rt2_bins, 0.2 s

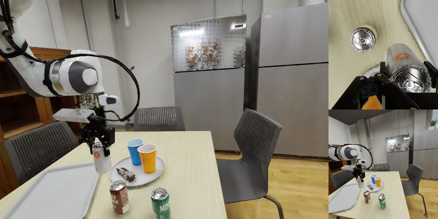R 457 79 207, -1 1 -100, 9 100 1, 59. Camera -16 -327 485, 93 30 -24, 28 -96 -8

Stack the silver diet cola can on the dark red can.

0 123 115 130 128 128 128 199
